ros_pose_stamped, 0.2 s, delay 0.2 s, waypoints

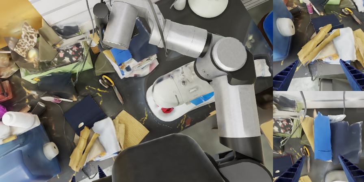R 511 -35 241, 33 9 -94, 19 -98 -2, 84. L 71 232 112, 77 6 -63, 8 -100 0, 103. Camera 176 -10 974, 18 -5 -98, -30 -96 0
right_pose: {position: {x: 0.5106, y: -0.0346, z: 0.2409}, orientation: {x: -0.980, y: -0.094, z: -0.172, w: 0.029}}
right_gripper: {position: 0.0842}
left_pose: {position: {x: 0.0709, y: 0.2318, z: 0.1117}, orientation: {x: -0.902, y: -0.037, z: -0.429, w: 0.017}}
left_gripper: {position: 0.1029}

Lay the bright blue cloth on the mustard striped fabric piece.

right_pose: {position: {x: 0.4995, y: -0.0262, z: 0.2158}, orientation: {x: -0.984, y: -0.098, z: -0.120, w: -0.090}}
right_gripper: {position: 0.0838}
left_pose: {position: {x: 0.0709, y: 0.2319, z: 0.1117}, orientation: {x: -0.902, y: -0.038, z: -0.429, w: 0.017}}
left_gripper: {position: 0.1034}
